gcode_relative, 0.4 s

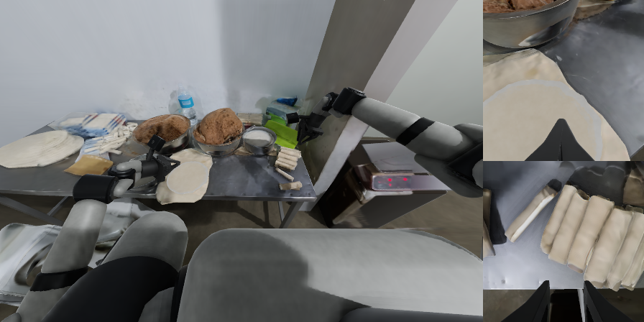R 557 -191 178, 1 26 -97, 100 -2 1, 22. L 440 313 159, 68 -51 -52, -59 -80 1, 0. Base. Camera 63 61 565, 69 0 -72, 0 -100 0

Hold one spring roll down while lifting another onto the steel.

T1 G91 G1 X0.0 Y0.0 Z0.0 A0.0 B0.0 C0.0 S22.1
M100 (base) 18.2 -0.7 0.0
